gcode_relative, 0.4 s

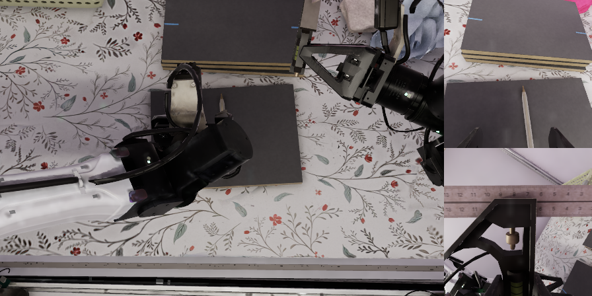R 321 -104 239, 37 92 12, 52 -9 -85, 27. L 287 39 86, 73 -14 -67, -4 -99 16, 58. Camera -7 -1 875, 30 1 -95, 1 -100 -1

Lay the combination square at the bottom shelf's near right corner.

T1 G91 G1 X-4.4 Y22.0 Z-0.2 A0.2 B0.1 C1.5 S0.1
T2 G91 G1 X2.1 Y14.7 Z30.4 A-13.9 B-2.4 C-8.1 S58.4
